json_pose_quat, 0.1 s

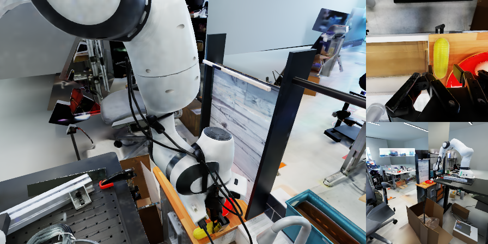R 544 -13 38, 2 1 -100, -4 100 1, 48. Camera 288 -369 654, 36 79 -50, 91 -41 0
{"arm": {"position": [0.544, -0.013, 0.038], "rotation": [0.011, -0.021, 1.000, 0.004], "gripper": 0.048}}

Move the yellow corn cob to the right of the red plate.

{"arm": {"position": [0.536, -0.013, 0.095], "rotation": [0.002, -0.018, 1.000, 0.001], "gripper": 0.087}}
